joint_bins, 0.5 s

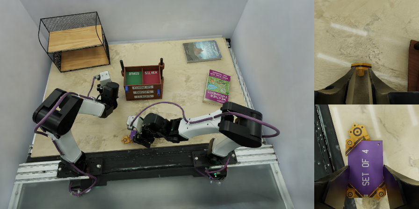R joints 69 84 31 14 -5 -5, 118 30 51, 20 74 -64, 97 -26 0, 60. L joints -30 105 38 32 -43 -23, 392 197 37, 86 28 -43, 30 -95 -2, 22. Camera -166 -35 902, 47 -3 -88, -8 -100 -1

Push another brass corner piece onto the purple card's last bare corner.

128 128 128 128 128 128 54 127 132 128 127 127 128 63
